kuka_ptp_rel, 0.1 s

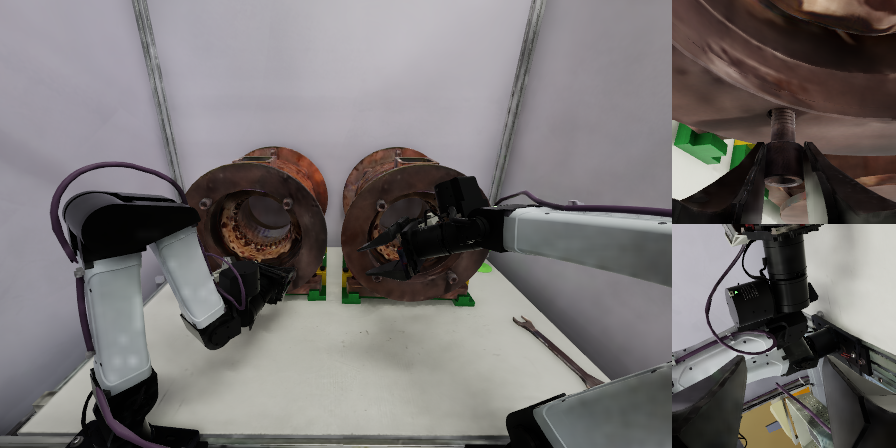R joints 23 65 51 -21 -38 70, 238 -65 239, 37 82 -43, -22 -38 -90, 45. L joints -33 99 17 76 -30 -76, 361 138 114, 100 -5 -7, 6 -30 95, 22. Camera -238 -42 500, 93 8 -37, 9 -100 0

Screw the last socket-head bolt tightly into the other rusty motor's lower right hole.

R: GRIP(43.9)
L: PTP_REL {A1 0.31, A2 0.39, A3 0.40, A4 -0.03, A5 0.34, A6 0.03}
L: GRIP(0.0)
